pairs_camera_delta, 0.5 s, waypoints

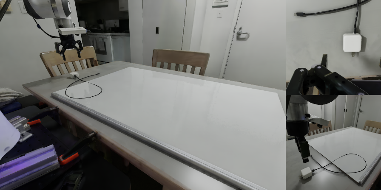R -435 -222 873, 3 89 46, -69 35 -63, 88. Camera 297, -1 -90 -44

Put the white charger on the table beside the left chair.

position x=-2 y=-10 z=-21 rotation rx=-1.3 ry=-1.7 rz=+0.1 grip=+1
